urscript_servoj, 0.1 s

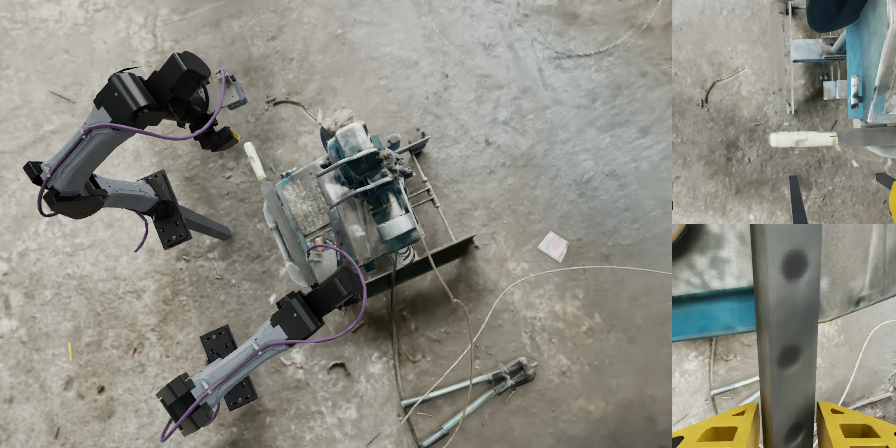R joints 13 89 75 -46 5 -72, 382 -158 903, 52 4 -86, 85 -12 51, 21. L joints 13 78 99 -83 6 11, 279 275 1031, 47 -1 -88, -1 -100 1, 93. Camera 356 -130 1962, 5 11 -99, 91 -41 0
servoj([0.2214, 1.5514, 1.3152, -0.7981, 0.0785, -1.2546]) # right
rq_move(196) # right
servoj([0.2186, 1.3575, 1.7205, -1.4517, 0.1109, 0.1990]) # left
rq_move(0) # left

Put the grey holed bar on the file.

servoj([0.2214, 1.5472, 1.3257, -0.7815, 0.0744, -1.2619]) # right
rq_move(255) # right
